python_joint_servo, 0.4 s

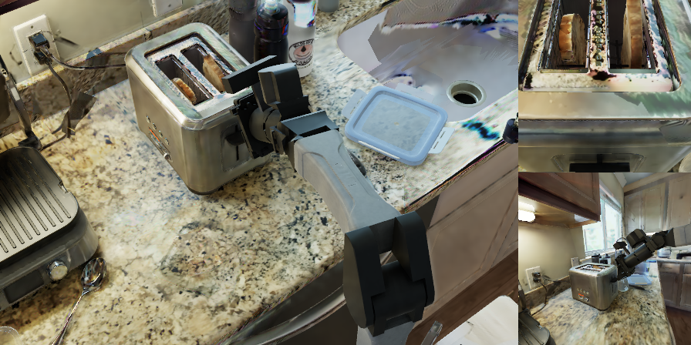R joints -16 97 87 -27 -11 -9, 460 -109 149, 81 -5 -58, -4 -100 2, 0. Camera -186 355 1025, 51 -38 -77, -60 -80 0
arm.servo_j([-0.285, 1.687, 1.526, -0.471, -0.186, -0.155])
arm.gripper.move(0.000)

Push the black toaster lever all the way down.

arm.servo_j([-0.291, 1.698, 1.569, -0.469, -0.219, -0.147])
